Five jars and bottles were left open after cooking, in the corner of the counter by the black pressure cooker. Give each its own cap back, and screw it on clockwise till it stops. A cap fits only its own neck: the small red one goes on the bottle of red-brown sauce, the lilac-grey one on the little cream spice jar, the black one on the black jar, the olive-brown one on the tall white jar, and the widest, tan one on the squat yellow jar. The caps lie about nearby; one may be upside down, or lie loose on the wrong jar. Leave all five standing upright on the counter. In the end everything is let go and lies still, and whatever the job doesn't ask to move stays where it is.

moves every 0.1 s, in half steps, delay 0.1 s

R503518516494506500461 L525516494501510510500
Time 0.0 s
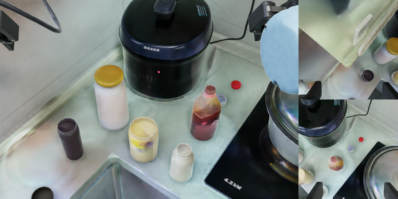C548 R558594379496587550600501506088 L424596375499588547600498504088

R504534530488512499461 L551532490503520518500
R508564559478524500463 L593556487504544532500
R511576573474528500478 L613568488503560536500
R514592585472534502493 L633578496501582544500
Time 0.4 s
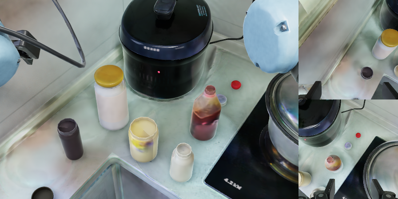C548 R558601386500591542600501496053 L435603373496587549598512487088

R512592585474534504500 L632578504499592546500
R512594585475534506500 L635576514498602550500
R511594587477534506500 L633576518498604550500
R513596587479534506500 L633576522498606554500
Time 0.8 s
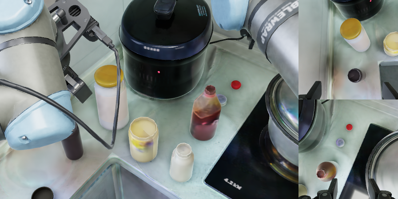C548 R561618401505597525597501475049 L459617374500586550567537436088

R513596587481536507500 L633578522500604556500
R514596585483534509500 L633576522504602556500
R514596585483534509500 L635576522506600557500
R514598585485534511500 L633574522510596559500
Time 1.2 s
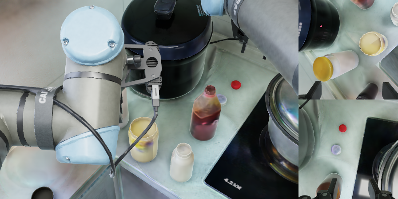C548 R564638418504599511588501452049 L486632379503586551490551414088

R514600585487534511500 L633576524512592559500
R516604581491534511500 L631576524516586559500
R518608578491532509500 L632576526517582561500
R519612574493530508500 L630578530519574562500
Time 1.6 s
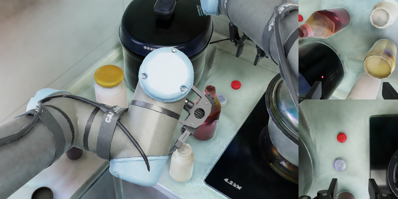C548 R566654432500600504577503436049 L508644383501583556436544437088

R517614573494528506500 L628578536519570564500
R515610567496522502500 L613576545518554559500
R513604563496518498500 L603574550516544557500
R509582547498510496500 L573560548513526543500
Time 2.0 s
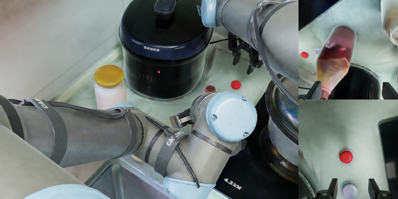C548 R569674444498600501566502425049 L530658390495575566405517474088

R505562536498506496500 L551548540510516533500
R503532518 L522524522505506514500
R501514508 L511510511502502506500
hold
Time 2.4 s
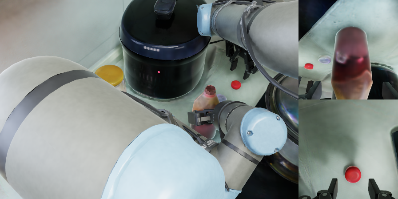C548 R570684450500600500563500422049 L538666396489570571401500484088

hold
hold
hold
R498518498 L497510514
R496534496 L494522526
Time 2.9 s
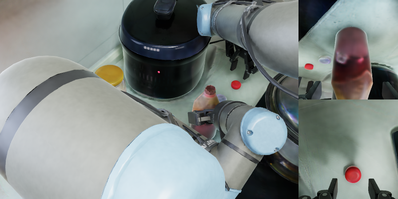C548 R570684450500600500563500422049 L538666396489570571401500484088

R494550494 L493534536
R495554492500498498500 L493536536
R496546494 L494530530
R498536496 L494526524
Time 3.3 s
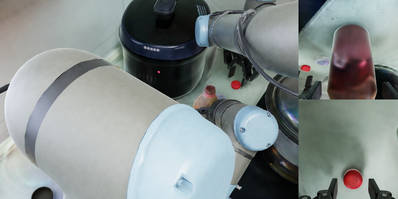C548 R569692449500600500563500422049 L537671402489569571401500484088

R500522500 L499516514
R500514500 L499512510
R500506500500500500460 L500504504500500500460
R500504500500502500460 L500504502500500500460
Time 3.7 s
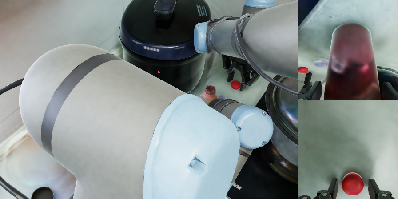C548 R569696449500600500563500423047 L536674405489569571401500484087

R500504500500502500460 L500504500500500500460
R500502500498502500468 L500504500500500500460
R500502500498500500469 L500504500500500500460
R500502500500500500469 L500504500500500502460
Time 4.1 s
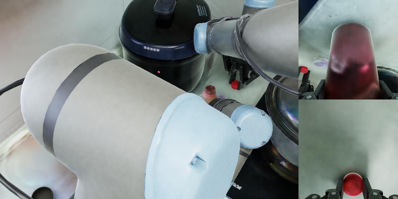C548 R569696449501600500563499422031 L536673405489569571401500484075

hold
hold
R500500500 L500500500
hold
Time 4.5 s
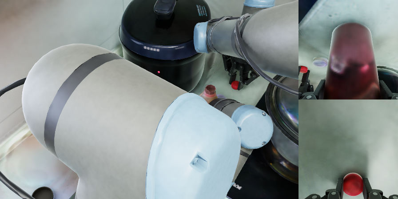C548 R569696448501600500563499422031 L536673405488569571401500484075

R500498500
R500490494
R501490492
R500490494
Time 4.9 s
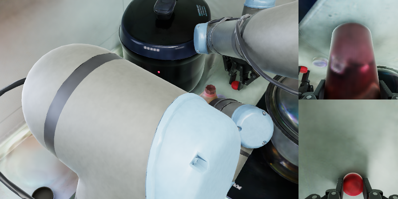C548 R569695448500600500563500422031 L536673406488569571401500484075

R500496500
R500496500
R500468500
R500440500
R491400485503498514490
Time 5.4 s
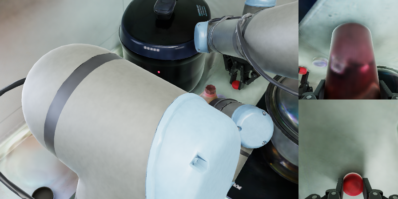C548 R569692447500600500563500422031 L536673405488569571401500484075

R482380469508496527490
R470372442515486541490
R461380429521478544490
R454388416527470544490
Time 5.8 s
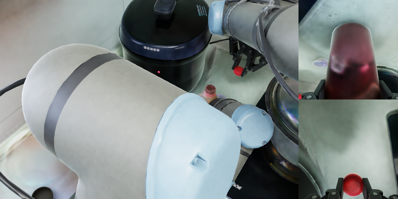C548 R565672441483598505566515426031 L536673405488569571401500484075

R452390416531468540490
R448396412535458521490
R446400412538452505490
R431412411530438470490
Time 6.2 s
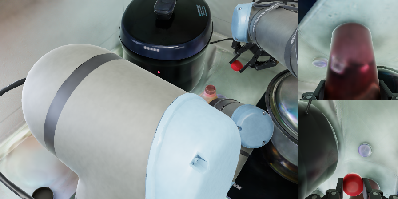C548 R557652425461590517575542448031 L536673405488569571401500484075

R422422414520428449490
R418446420501422436490
R427466426484424441490
R446486444479440454490
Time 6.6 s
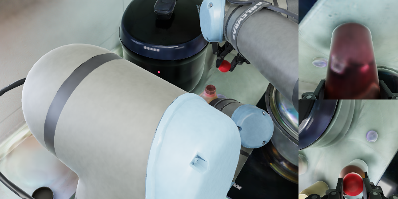C548 R542639408486599508599514496031 L536673405488569571401500484075

R461492455482454467490
R484500477491478483490
R491498491496492494490
hold
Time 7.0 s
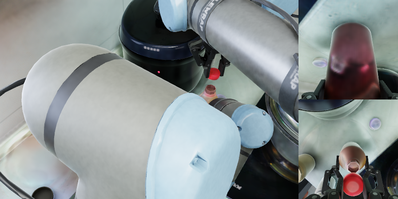C548 R537639402500600499599500516031 L536673405488569571401500484075

hold
hold
hold
R502520504
R503540508
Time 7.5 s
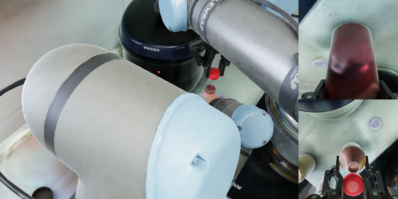C548 R537639402500600500599500515031 L536673405488569571401500484075

R503554508
R502552506
R500540502
R502530500
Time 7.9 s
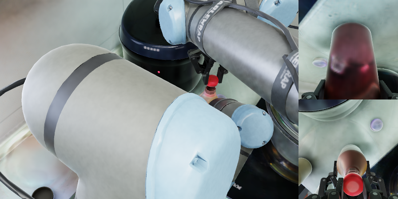C548 R537647403500600500599500515031 L536673405488569571401500484075

R500514498
R500508498
hold
hold
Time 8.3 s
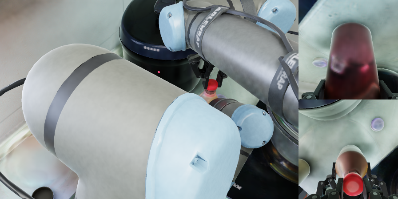C548 R537650403500600500599500515031 L536673406488569571401500484075

hold
R500502500
R500504500
R500504500
R500506500
R500506500
R500504500
R500504500
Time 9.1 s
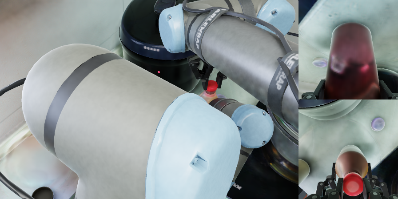C548 R537651403500600500599500515031 L536673406488569571401500484075

R500504500
R500506500
R500506500
R500506500
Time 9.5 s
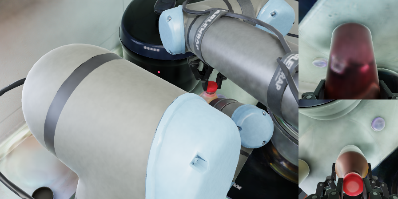C548 R537651403500600500599500515031 L536673406488569571401500484075

hold
R500504500
R500504500
R500506500
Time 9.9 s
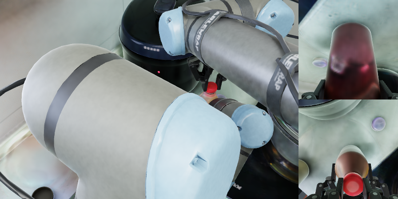C548 R537652403500600500599500515031 L536673406488569571401500484075

R500506500
R500506500
R500500500
hold
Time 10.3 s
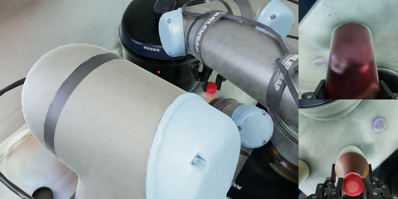C548 R537652404499600500599501515031 L536673406488569571401500484075

R500498498
hold
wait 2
R500498500500516500490
R500500500500530500490
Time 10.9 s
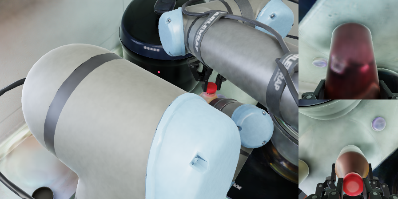C548 R537652403500600499599500514031 L536673406488569571401500484075

R500500502500542500490
R500500502502540500490
R502502500500542500490
R502504500500540500490
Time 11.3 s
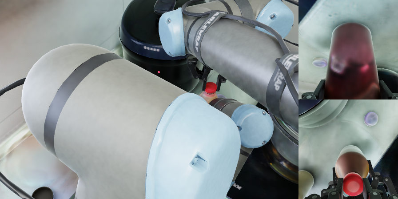C548 R537652403500600500600500491031 L536673406488569571401500484075

R502502500500542500490
R502502500500540500490
R502502500500542500490
R500502498500542500490
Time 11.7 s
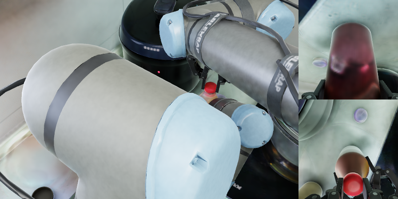C548 R537652404500600500594500465031 L536673406488569571401500484075

R500502498500542500490
R500502498500540500490
R502502500500540500490
R500502500500542500490
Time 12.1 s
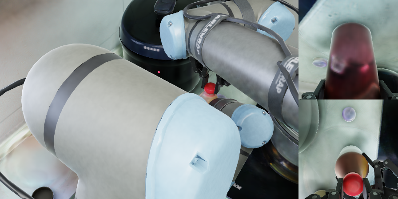C548 R537653403500600500582500442031 L536673406488569571401499484075

R500502500500542500490
R500502500500542500490
R500504500500540500490
R502504500500540500490
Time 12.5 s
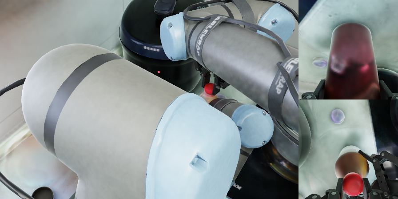C548 R537653403500600500564500423031 L536673405488569571401499484075

R502504500500540500490
R502504500500542500490
R502504500500542500490
R502504500500542500490
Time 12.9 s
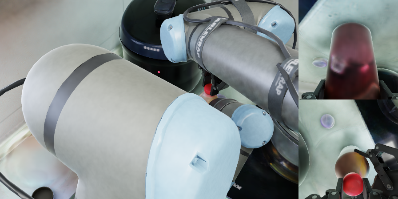C548 R537654403499600500542500409031 L536673405488569571401499484075

R500502500500540500490
R500502500500542500490
R502500500500542500490
R502500500500542500490
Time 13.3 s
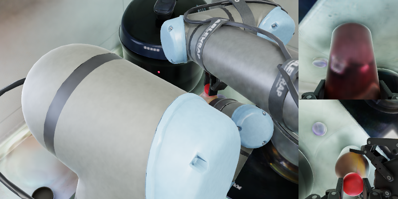C548 R537654403499600500517500401031 L536673405488569571401499484075

R502500500500540500490
R500500500500540500490
R500502500500540500490
R500502500500542500490
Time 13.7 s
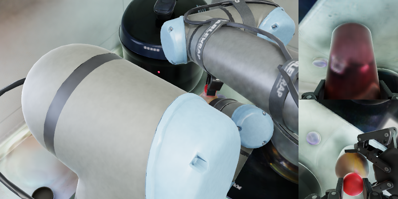C548 R537654403499600500491500400031 L536673405488569571401499484075

R502502500500542500490
R502502500498542498490
R502502498498542498490
R502502498500544498490
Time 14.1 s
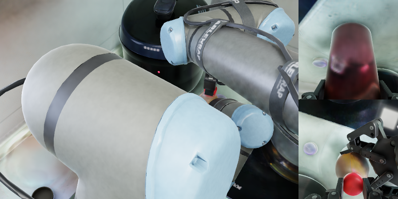C548 R537654404499600500465500406031 L536673405488569571401499484075

R500502498500546500490
R500502498500546500490
R500502498498546500490
R500502500500546500490
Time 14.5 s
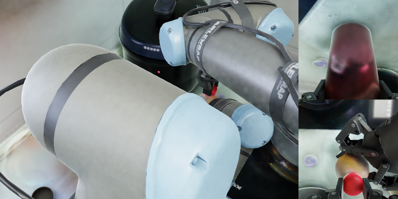C548 R537654403499600500440500420031 L536673405488569571401499484075

R500500500500548500490
R500500500500500500490
R500500500500500500490
R500500500500494500490
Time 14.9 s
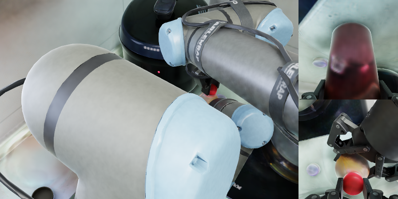C548 R537654404500600500430500428032 L536673405488569571401499484075

R500500500500514500490
hold
R500500500500514500490
R500500500500528500490
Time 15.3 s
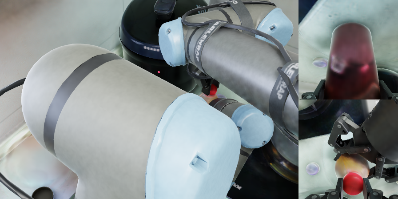C548 R537654404499600500425500433032 L536673405488569571401499484075

R500500500500542500490
R500500500500500500490
R500500500500500500490
R500498500500494500490
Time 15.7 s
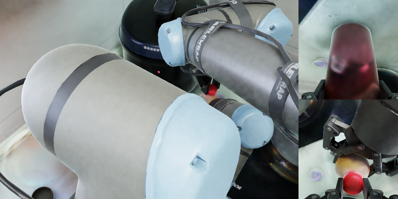C548 R537654404500600500418500443032 L536673405488569571401499484075

R500498502500512500490
R500498500500500500514 L500500500500500498514
R500498502500500500512 L500500500500500498513
R500498502500500500512 L500500500500500500513
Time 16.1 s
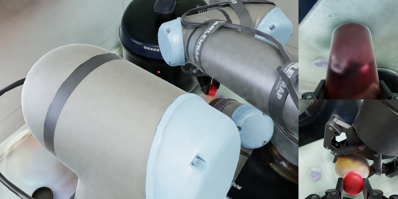C548 R537654404500600500417500444034 L536674405488569571401500484077

R500498502500500500507 L500498500502500500509
hold
hold
hold
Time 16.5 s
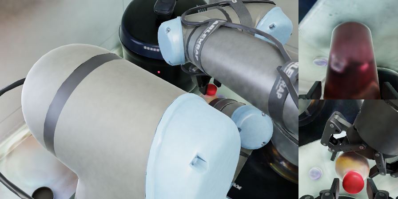C548 R537653404500600500417500444044 L536673405489569572401500484088

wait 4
R502474500 L503480480
R502448500 L505460460498500500500
R511434519500504504500 L502432422498500502500
R519440538499508510500 L495420401500502502500
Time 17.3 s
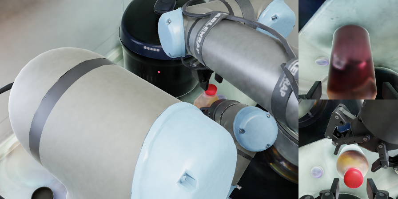C548 R537648404500600500417500444044 L537669401488569571401500484088

R537476571499510516500 L469436379503506508484
R547508590498510520500 L445462378505510512484
R553560592499500516515 L425496378505512514484
R552588582499488510515 L425510384505512512500
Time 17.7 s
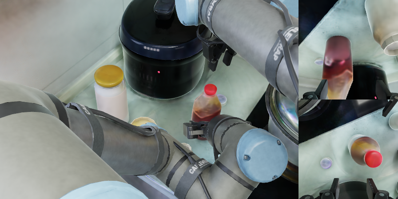C548 R544645417490599499414491449045 L531660379488568573401494489072

R545620564500472500514 L437542401502508500500
R542628553500466494500 L452564418499506488500
R531630538503460488500 L476584446493502481500
R524626530505458484500 L489590465493500483500
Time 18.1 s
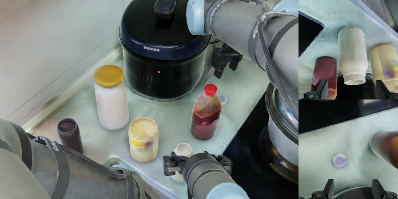C548 R552665429490599498424491436060 L520668362492567574400495494071

R509600519505462484500 L499572490495498492500
R499578512505468486500 L498554500
R496538506503482492500 L500524506
R498518502502492496500 L502510502
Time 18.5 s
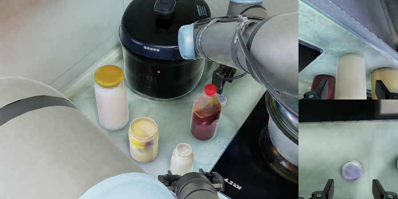C548 R554683432500600500441500419060 L519681359496570572400500494071

hold
hold
hold
hold
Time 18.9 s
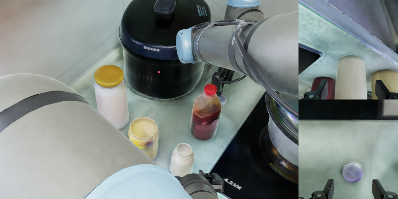C548 R554684432500600500441500419060 L519681359495570571400500494071

R500518498 L499510514502498500500
R500534498 L498522526
R500550498 L497534538
R500552498498498500500 L497534538
R500546498 L498530532
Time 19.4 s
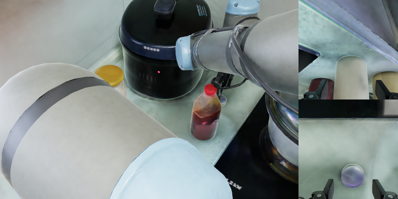C548 R554689432500600500441500419060 L519685364495569572400500493071

R500536500 L498524524
R500522500 L499514514
R500514500 L499510508
R500506498500500500460 L500504504500500500460
